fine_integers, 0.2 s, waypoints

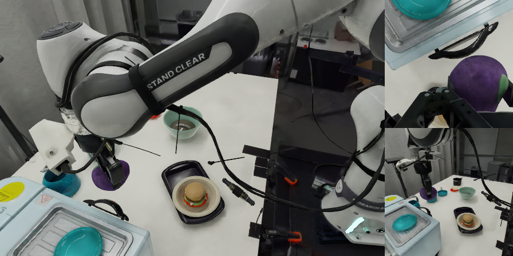R 620 211 273, -1 1 -100, 83 -55 -1, 60. Camera 327 517 751, 21 -73 -65, -96 -28 0
61960,21064,27345,-27576,-14816,134,5974

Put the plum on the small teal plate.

62861,26658,31566,-27325,-15467,-21,1904
